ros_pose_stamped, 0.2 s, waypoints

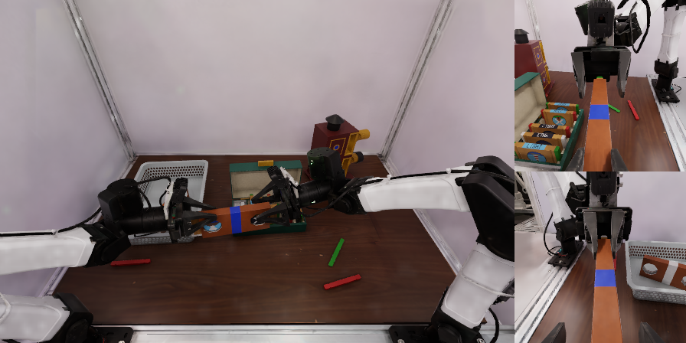R 224 5 214, -20 96 -19, 98 20 -1, 55. L 206 119 217, 19 -98 -7, -98 -19 0, 21. Camera -176 10 659, 77 0 -63, 0 -100 0
right_pose: {position: {x: 0.2243, y: 0.0045, z: 0.2143}, orientation: {x: -0.490, y: -0.598, z: -0.398, w: 0.495}}
right_gripper: {position: 0.0546}
left_pose: {position: {x: 0.2055, y: 0.1187, z: 0.2173}, orientation: {x: 0.562, y: -0.466, z: 0.527, w: 0.435}}
left_gripper: {position: 0.0209}

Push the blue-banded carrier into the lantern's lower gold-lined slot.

right_pose: {position: {x: 0.2274, y: 0.0067, z: 0.2114}, orientation: {x: -0.494, y: -0.594, z: -0.405, w: 0.489}}
left_gripper: {position: 0.0000}
